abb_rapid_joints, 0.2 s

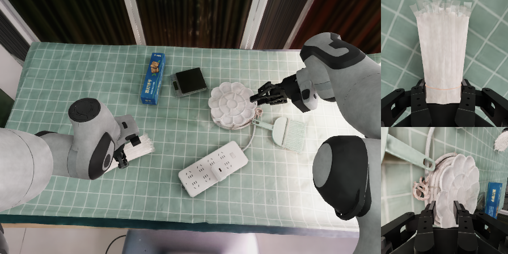R joints -12 49 -3 -87 53 109 91, 661 -252 50, 0 75 -66, 1 66 75, 28. L joints 1 17 -5 -143 5 159 10, 462 215 30, -2 0 -100, -89 -46 1, 45. Camera 209 -24 860, 40 1 -92, 0 -100 -1
T_ROB_R: MoveAbsJ [-12.0,49.0,-3.1,-87.2,52.9,109.3,90.7], vmax, fine, tool0;
T_ROB_R: g_MoveTo 28.3;
T_ROB_L: MoveAbsJ [1.2,16.9,-4.9,-143.2,4.6,158.9,9.6], vmax, fine, tool0;
T_ROB_L: g_MoveTo 45.0;

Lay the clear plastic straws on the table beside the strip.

T_ROB_R: MoveAbsJ [-11.0,48.1,-3.4,-89.1,53.1,111.7,90.4], vmax, fine, tool0;
T_ROB_R: g_MoveTo 28.4;
T_ROB_L: MoveAbsJ [1.6,17.4,-5.2,-143.3,4.1,160.6,10.2], vmax, fine, tool0;
T_ROB_L: g_MoveTo 71.9;
